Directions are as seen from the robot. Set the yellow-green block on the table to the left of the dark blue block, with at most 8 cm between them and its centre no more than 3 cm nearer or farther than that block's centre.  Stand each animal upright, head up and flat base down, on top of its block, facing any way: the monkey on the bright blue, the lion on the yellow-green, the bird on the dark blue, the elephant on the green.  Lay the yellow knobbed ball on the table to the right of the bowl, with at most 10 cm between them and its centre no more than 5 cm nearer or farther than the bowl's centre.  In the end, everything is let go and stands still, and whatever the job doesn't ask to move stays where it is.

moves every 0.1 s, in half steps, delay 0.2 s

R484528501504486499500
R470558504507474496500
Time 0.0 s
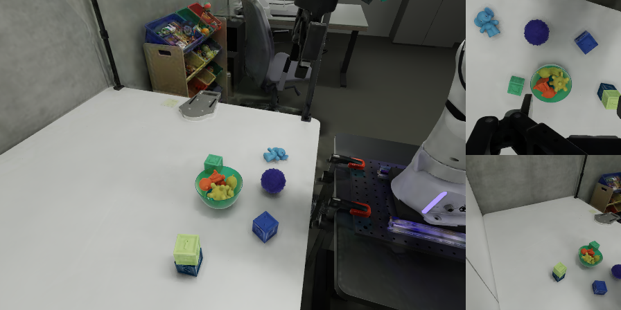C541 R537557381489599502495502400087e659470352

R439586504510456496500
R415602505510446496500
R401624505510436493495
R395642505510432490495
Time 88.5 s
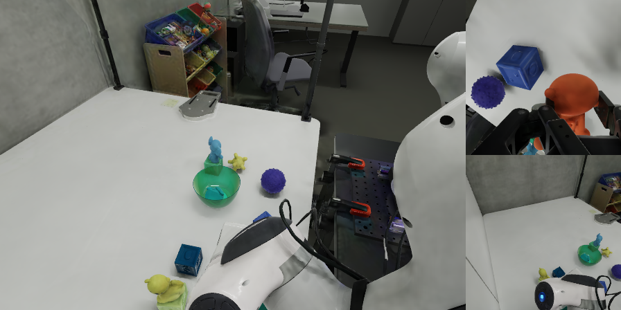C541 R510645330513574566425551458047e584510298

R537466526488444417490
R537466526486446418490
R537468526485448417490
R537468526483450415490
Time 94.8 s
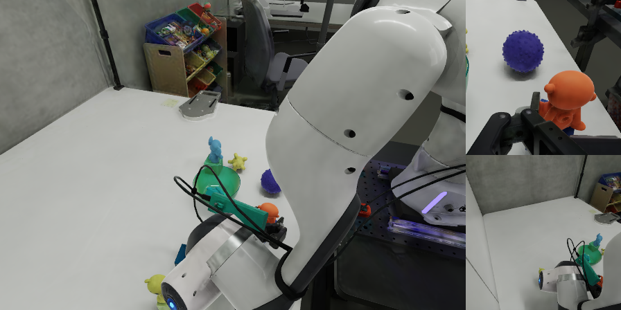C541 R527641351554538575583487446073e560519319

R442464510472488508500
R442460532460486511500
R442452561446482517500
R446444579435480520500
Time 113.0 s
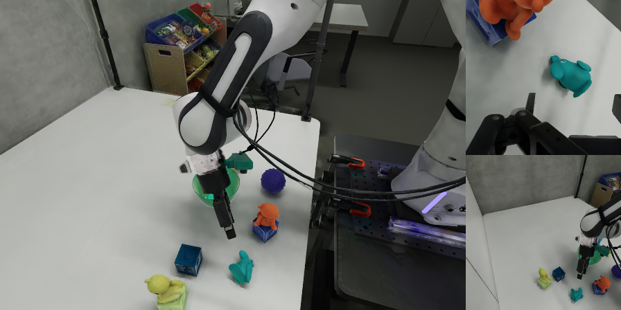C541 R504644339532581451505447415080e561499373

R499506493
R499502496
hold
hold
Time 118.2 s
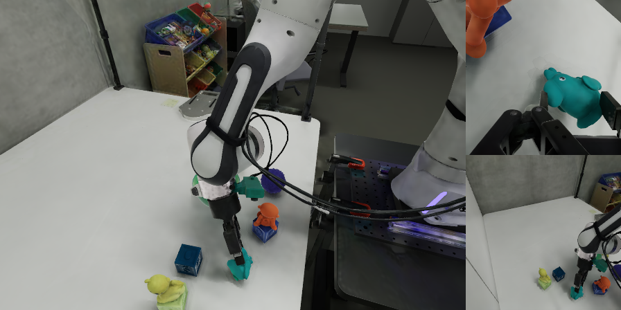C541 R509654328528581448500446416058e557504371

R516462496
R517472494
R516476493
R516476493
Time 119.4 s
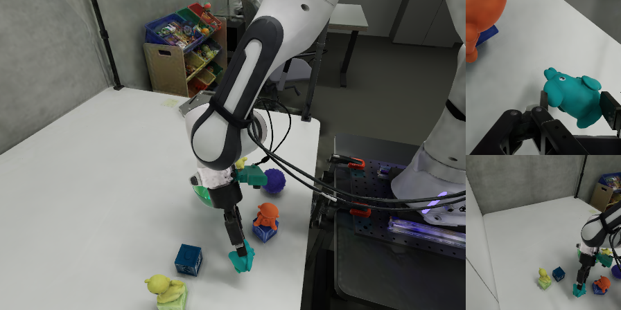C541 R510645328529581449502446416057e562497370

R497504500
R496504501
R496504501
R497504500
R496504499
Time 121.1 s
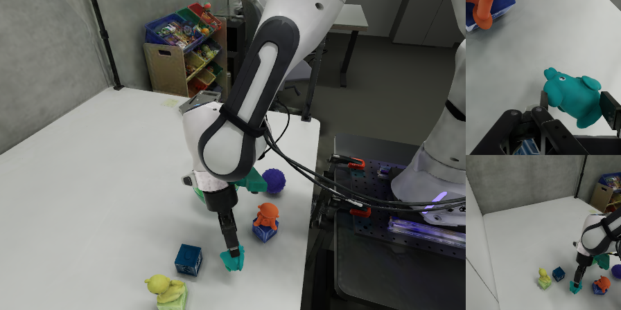C541 R503646329519591464518461410057e563494364

R462448501568456548490
R456454501568456545490
R449460500571454543490
R452464505573456534490
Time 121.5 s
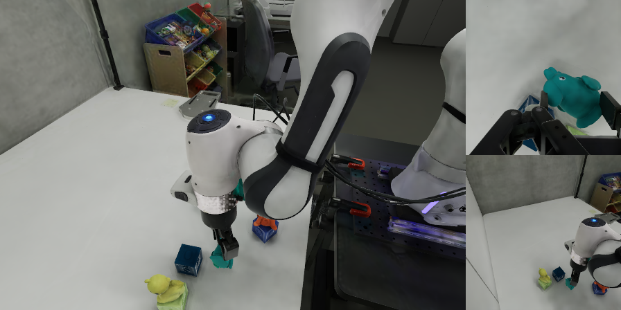C541 R497642328501600500544500410057e569489344

R452466511578458530490
R445468510581460527490
R433464510583460524490
R424462503586462522490
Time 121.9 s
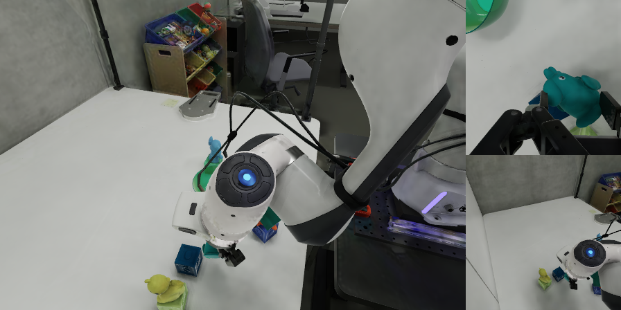C541 R492637329479590539561543434057e579492319

R418460497589464522490
R418466494589466516490
R421470491588466512490
R429484488575474507490
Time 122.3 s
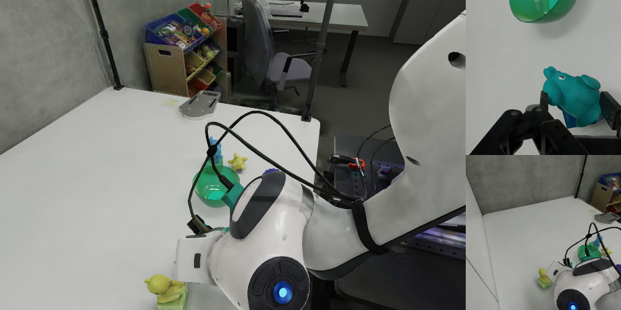C541 R485633331464564568566569470057e586504301

R438492486564478507490
R452508489547488504490
R462520490534492503490
R473534490517498503490
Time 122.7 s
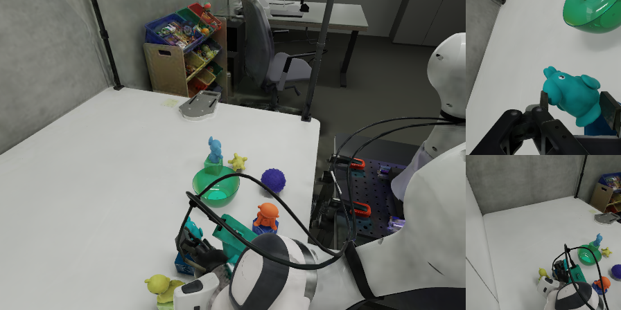C541 R479633331455538581565576501057e588520291

R482548487507502504490
R489544486
R493536487
R493524487
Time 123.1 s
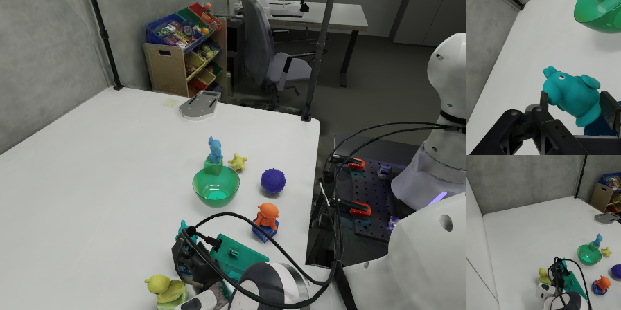C541 R477639331453531582564576508057e588530288

R494516489
R494504486497502500490
R493496484497500497490
R494492486
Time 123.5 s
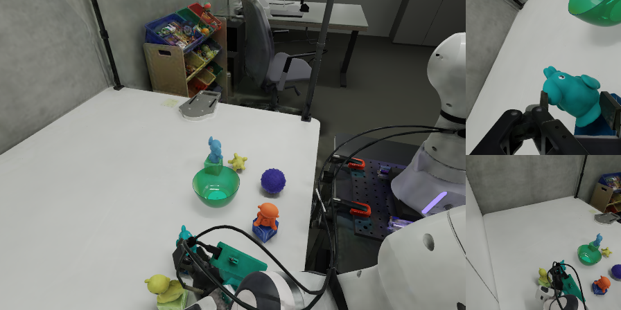C541 R476644331452530583563577508057e587535288

R494492486
R494492486
R494492486
R494492486
R494492486
R497492489
R499494493
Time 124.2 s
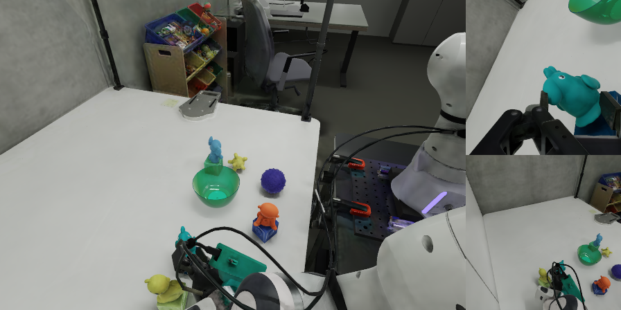C541 R476644330452530582563577509057e586535288

R501494499
R503494500
R504496501
R504498501
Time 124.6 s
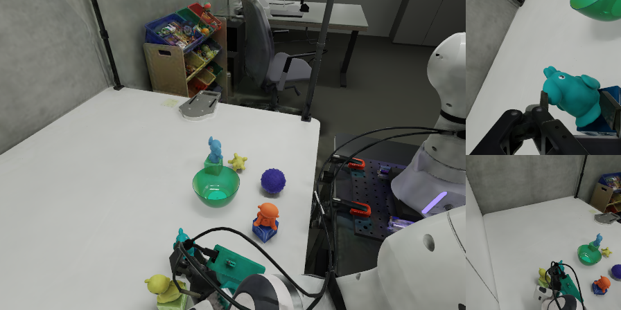C541 R475643329452531582564577508057e586535288

R504500501
R506500503
R506500503
R506500503
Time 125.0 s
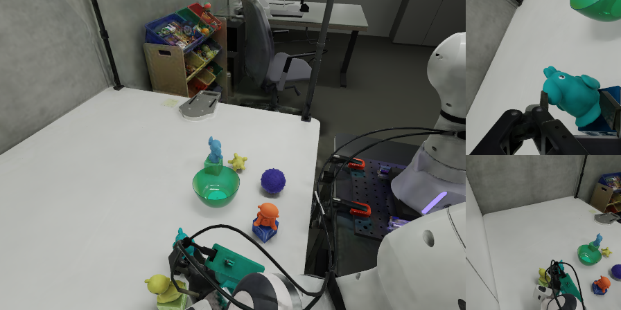C541 R475643329453532582564576507057e586534288

R504500501
hold
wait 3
R503500497500500500530
R501500499500500500530
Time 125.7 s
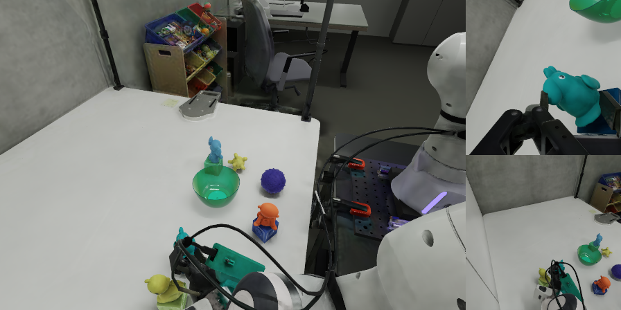C541 R475643330453532582564576507057e586534288

R501498499500500500530
R500498500500500500522
R500500500500500500512
hold
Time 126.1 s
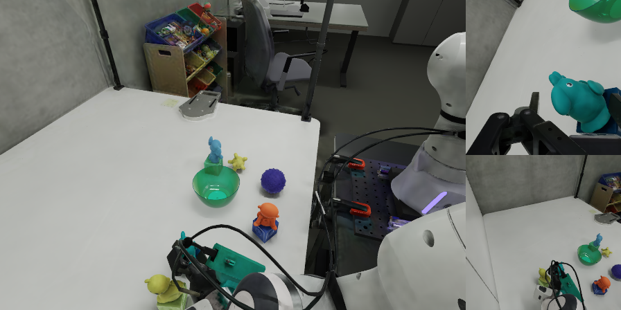C541 R475643329453532582565576507084e586534288

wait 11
R514492483500502500500
R528484469501504499500
R540476452
R543472441
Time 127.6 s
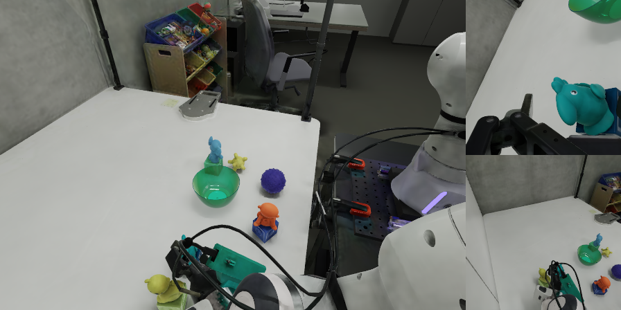C541 R477643329454532583565576507087e587533288

R531464446494498494500
R520460458490492493500
R516438490482494487500
R517420514475494483500
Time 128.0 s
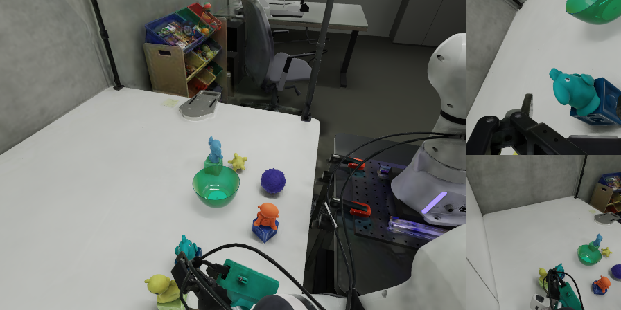C541 R482638319453532582565576507087e591528287

R520400537465496479500
R525386551459496476500
R531396548460496477500
R534414540462496479500
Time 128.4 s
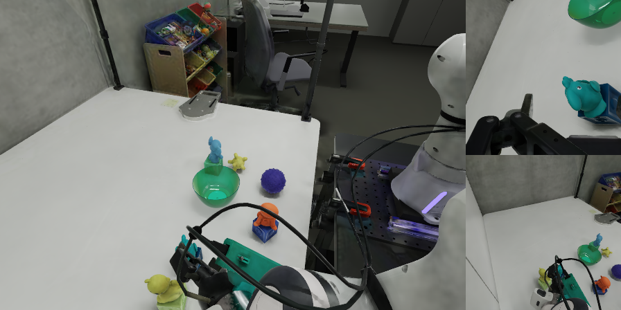C541 R483626322455544578570571500087e593512292

R530448527472498486500
R521476516482502493500
R510496507490500499500
R500506503
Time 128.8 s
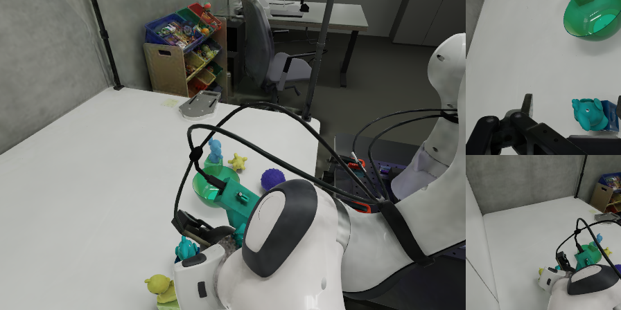C541 R487614327461558572575565489087e594495302

R494508500
R492506497
R490506496
R489504497
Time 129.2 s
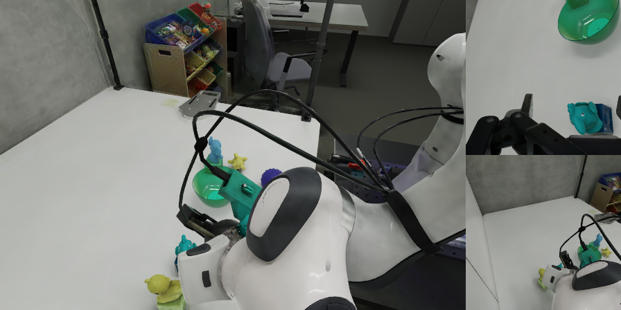C541 R489614328461559571576564488087e595493304

R492502500
R492500503
R493500504
R496500504
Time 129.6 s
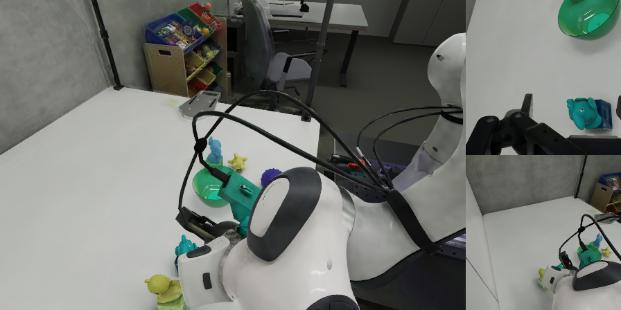C541 R488615327460559570576564488087e595493304

R497500503
hold
hold
hold
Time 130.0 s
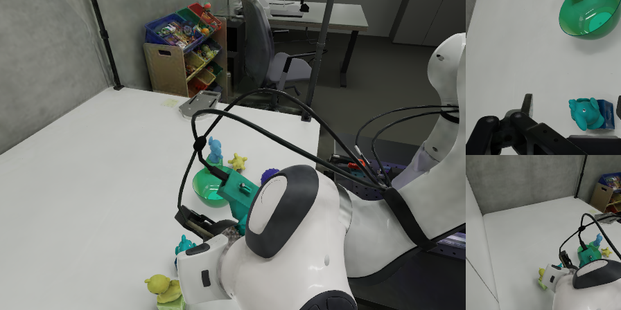C541 R487615327460559570575565488087e594493305

hold
hold
hold
hold
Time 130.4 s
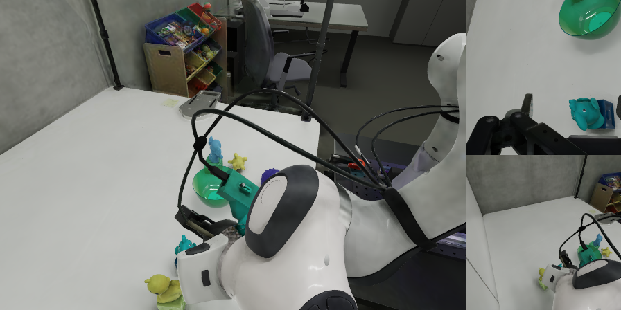C541 R487615328460559570575565488087e594493305

hold
hold
hold
hold
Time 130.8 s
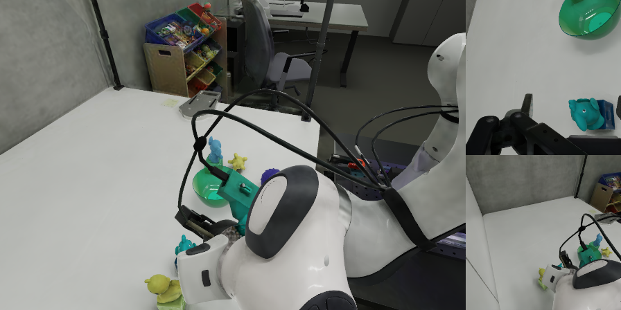C541 R487615328460559570575565488087e594493304

hold
hold
hold
hold
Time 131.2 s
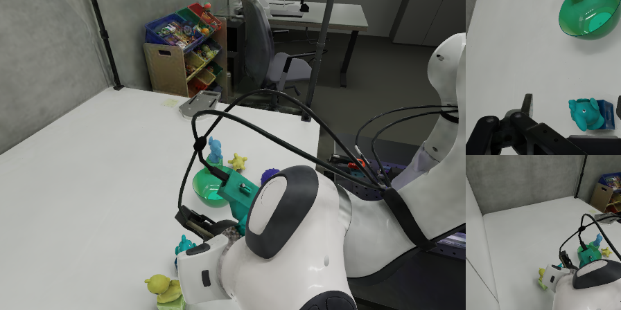C541 R487615328460559570575565488087e594493304

done
